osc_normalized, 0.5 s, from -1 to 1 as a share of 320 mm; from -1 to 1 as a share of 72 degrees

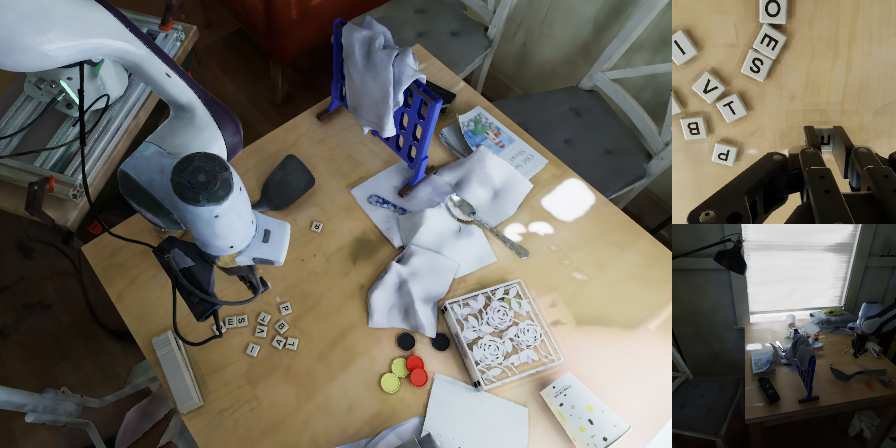R 493 -321 35, -2 1 -100, -82 57 2, 18. Camera 727 -548 820, -13 43 -89, 96 29 0

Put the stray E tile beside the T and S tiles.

[0.001, 0.001, -0.019, -0.003, 0.001, 0.002, 0.99]
